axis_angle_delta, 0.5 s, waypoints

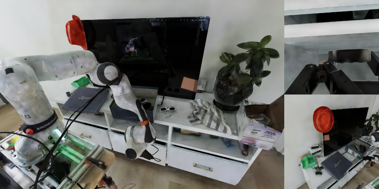R 465 -296 44, 86 11 -50, -9 99 5, 59. Camera -174 -631 906, 71 42 -56, 48 -88 -5

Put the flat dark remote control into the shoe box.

position: -0.1 -0.1 1.6; rotation: -0.39 -0.48 -0.79 2.5; gripper: 1.9
